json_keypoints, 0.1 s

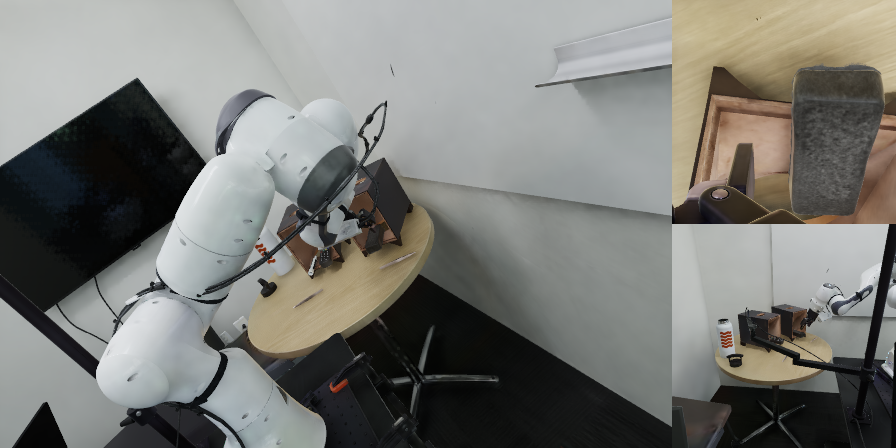R 492 -392 107, 40 -25 -88, 52 85 -1, 87. Camera -583 -255 579, 94 -8 -34, -26 -80 -54
{"arm": {"points": [443.7, -361.6, 212.4, 464.2, -437.3, 107.0, 519.8, -345.9, 106.5]}}

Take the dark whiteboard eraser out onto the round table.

{"arm": {"points": [450.7, -366.5, 206.5, 471.5, -442.2, 101.1, 527.0, -350.7, 100.7]}}
